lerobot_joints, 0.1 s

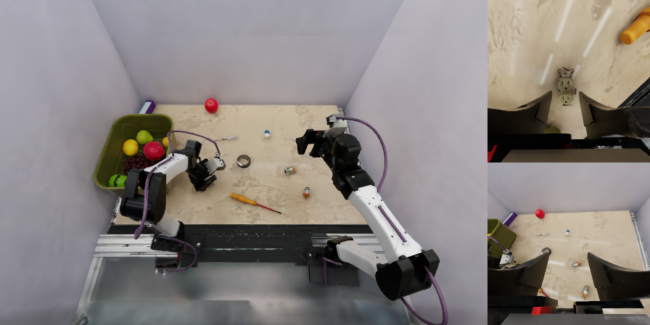R joints 20 62 55 -7 1 12, 353 -168 296, 91 32 -26, 28 -94 -20, 86. L joints -6 88 48 -38 17 50, 262 251 34, 15 -32 -94, -85 -52 4, 55. Camera -163 31 953, 51 4 -86, 9 -100 1
{"right_j1.pos": 20.3, "right_j2.pos": 62.4, "right_j3.pos": 55.1, "right_j4.pos": -7.0, "right_j5.pos": 0.9, "right_j6.pos": 12.1, "right_grip.pos": 100, "left_j1.pos": -5.9, "left_j2.pos": 88.0, "left_j3.pos": 48.1, "left_j4.pos": -38.0, "left_j5.pos": 17.1, "left_j6.pos": 50.0, "left_grip.pos": 64}

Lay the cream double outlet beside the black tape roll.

{"right_j1.pos": 20.3, "right_j2.pos": 62.4, "right_j3.pos": 55.1, "right_j4.pos": -7.0, "right_j5.pos": 0.9, "right_j6.pos": 12.1, "right_grip.pos": 100, "left_j1.pos": -6.7, "left_j2.pos": 89.0, "left_j3.pos": 46.8, "left_j4.pos": -35.5, "left_j5.pos": 15.0, "left_j6.pos": 49.8, "left_grip.pos": 63}
